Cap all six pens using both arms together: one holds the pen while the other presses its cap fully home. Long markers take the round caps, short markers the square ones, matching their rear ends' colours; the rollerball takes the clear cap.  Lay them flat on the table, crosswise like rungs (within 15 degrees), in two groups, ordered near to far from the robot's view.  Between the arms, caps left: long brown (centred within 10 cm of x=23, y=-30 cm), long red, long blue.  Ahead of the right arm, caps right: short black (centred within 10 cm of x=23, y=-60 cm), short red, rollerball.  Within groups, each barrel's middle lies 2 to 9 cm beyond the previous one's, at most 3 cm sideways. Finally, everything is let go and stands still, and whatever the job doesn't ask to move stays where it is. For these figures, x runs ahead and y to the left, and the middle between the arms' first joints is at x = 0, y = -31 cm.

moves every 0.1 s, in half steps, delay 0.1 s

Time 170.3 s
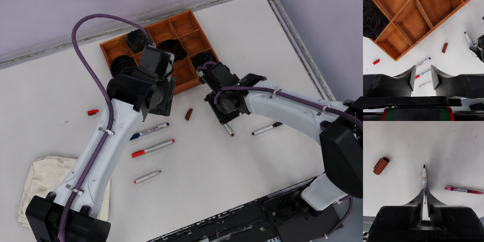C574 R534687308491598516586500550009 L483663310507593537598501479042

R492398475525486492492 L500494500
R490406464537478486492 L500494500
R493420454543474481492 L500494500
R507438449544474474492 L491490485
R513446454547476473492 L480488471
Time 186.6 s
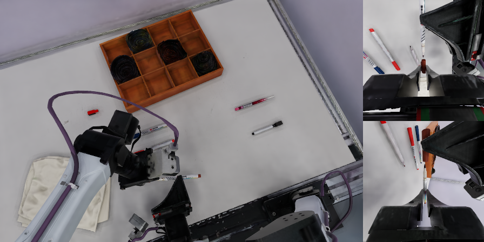C574 R497670259471526592497404527009 L475670257541589480509474404013

L506504502
L506504502
L504502501
hold
hold
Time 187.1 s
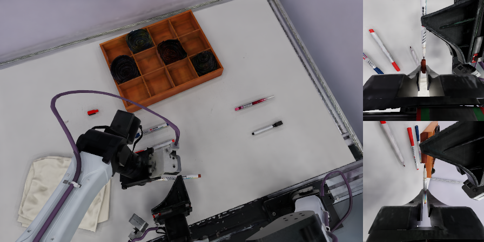C574 R497670259471526592497404527009 L475670257541589480510474404013

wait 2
L500498500
L498496499
L501496498
L504496498
L506496499
L507498498
L507498498
L507500498
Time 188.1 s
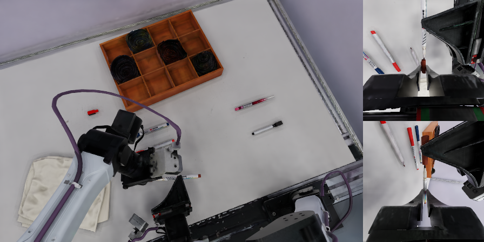C574 R497670259471526592497404527009 L476670257541589480510474404013

L508500499
L510500500
L512500502
L512500502
L514500501
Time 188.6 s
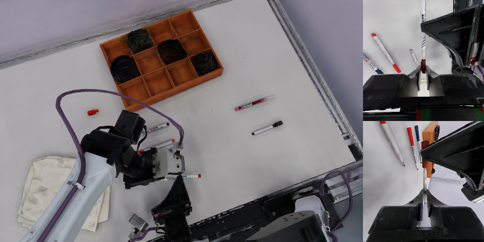C574 R497670259471526592497404527009 L478670257541589480509474404013

L517500501
L526500503
L529500502
L523500503
L519502502
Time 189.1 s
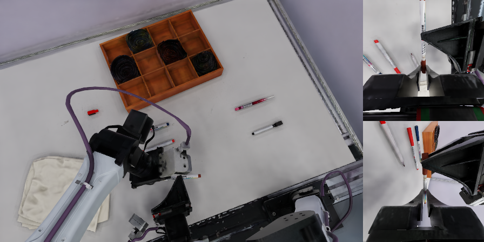C574 R496670259471526592498404527009 L482670257541589480509474404013

L516502502
L512502502
L512502502
L512502502
R497500498 L513500503501498498490
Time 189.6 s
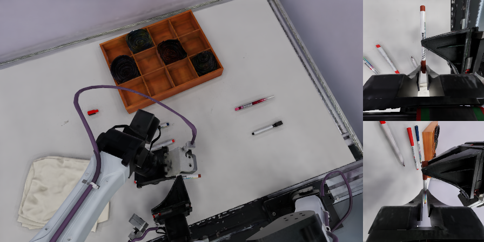C574 R497670259471526592498404527009 L485670258542589480509474404013

R494500498499498504492 L515498504
R494500498 L515498504
R494500498 L513498503
R491500495 L510498503
R488500496 L509498502
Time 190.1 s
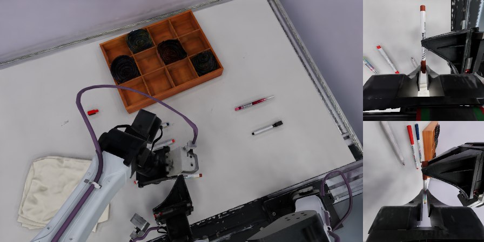C574 R497670260471526592497404526009 L485670258542589480509474404013

R488500496 L509498502
R490500497 L510498503
R491498495 L510498503
R493498497 L510498500
R494498498 L512498502
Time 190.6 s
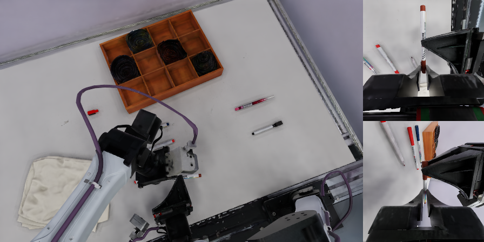C574 R497670259470526592497404527009 L485670258541589480510474404013

R494498498 L512498502
R494498498 L510498503
R494498498 L510498503501502493490
R496498499 L510498503501502493490
R496498499 L510498503501502493490
R496498499 L510498503501502493490
R496498499 L510498503501502493490
R496498499 L509498502501502493490
R496498499 L509498502502502494490
R491498495498500506492 L521494506503502490490
R485496493497500510492 L531492509506502487490
R480496489496498515492 L540490514507502482490
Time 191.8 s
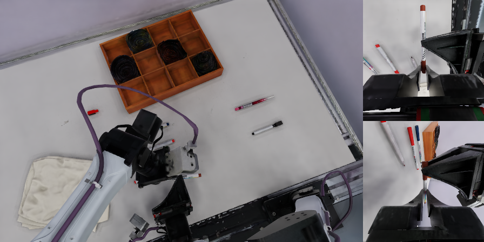C574 R497670259470526592497404527009 L485670258540589480511474404013

R478494490496500517492 L547486515507504478490
R476494488495500519492 L549486516507504478490
R476494488495500519492 L550486517509504476490
R476494488495500519492 L550486517509504476490
R476494488495500519492 L550486517509504476490
R483496492496500515492 L538488513507504482490
R487496494497500510492 L530492511506502487490
R488498496498500509492 L525492510504502488490
R493498497498500509492 L519494508505502491490
R496498499498500506492 L513496506502502494490
R498500499499500504492 L507498503502502497490
R500500500500502503492 L502498501501502498490
R502500501
R504500501500500500492 L498500499502500501490
R504500501 L494500498
R504500501 L494500498
R506502502 L494500498
R504502501 L494500498
R504502501 L496500499
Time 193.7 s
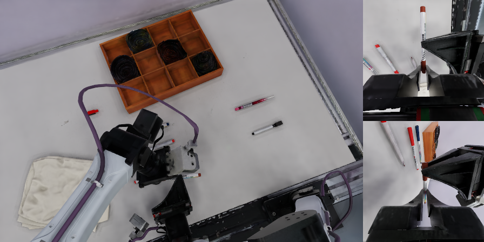C574 R497670260470526592496404526009 L485670258540589480511473404013

R504502501 L496500499
R504500501 L496500499
R504500501 L494500498
L495500496
L494500498
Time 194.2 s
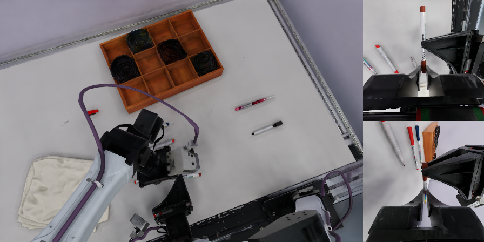C574 R497670260470526592496404526009 L485670258540589480511473404013

L494500498
L493498497
L493498497
L493498497
L494498495
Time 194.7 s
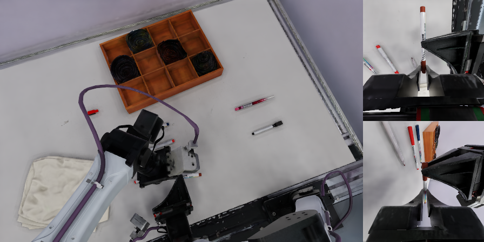C574 R497670260470526592496404526009 L486671258540589481511474404013

L495500496
L495500496
L494500498
L494500498
R500500500500500500517 L496500499
R500500500500500500517 L498500499
R500500500500500500516 L500500500
